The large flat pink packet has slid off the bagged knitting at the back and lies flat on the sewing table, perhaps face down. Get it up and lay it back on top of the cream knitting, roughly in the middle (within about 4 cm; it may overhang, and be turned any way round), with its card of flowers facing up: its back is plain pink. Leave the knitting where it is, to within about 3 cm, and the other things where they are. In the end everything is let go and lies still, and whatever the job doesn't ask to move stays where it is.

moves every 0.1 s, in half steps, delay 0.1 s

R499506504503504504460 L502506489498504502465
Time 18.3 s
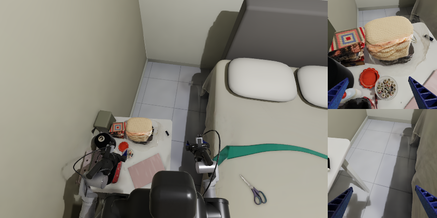C563 R550809339487559580599504513104e561773219 L419780318523560577596500472104e398752201

R497512507503506508460 L506510479495506505465
R497520505502508510468e517496495 L507512472493508505479
R497518507504510511487e526496496 L507512472495508505500
R497520505503506508495 L505514473495508505500
R496516503501504506500 L505508481494506503500
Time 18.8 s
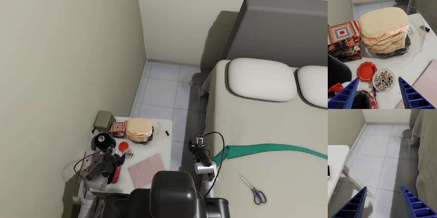C563 R550813341488554583599512506057e563773219 L421784312526564572594502465070e397749199

R496514503501506508500 L503508481494506503500
R496516503504508510500e522496496 L506510477495508505500
R496520501504508510500e530494495 L506514475495508505500
R494520499503504508500 L508514474495508505500
R494520501504506510500 L507514472493508505500
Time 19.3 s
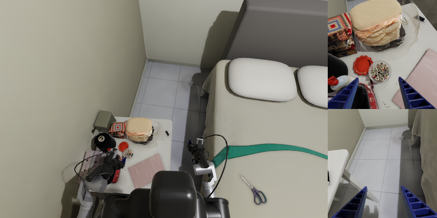C563 R549816342489550586598519501057e565773218 L422786306527568568591504459070e397746196

R496516501501506508500 L506510479494506503500
R498514498504506510500e514496498 L507510481494506503500
R498514498506506511500e517496495 L508512476495508505500
R493522493503504508500 L507514472495508505500
R491520495502506510500 L507516472493508505500
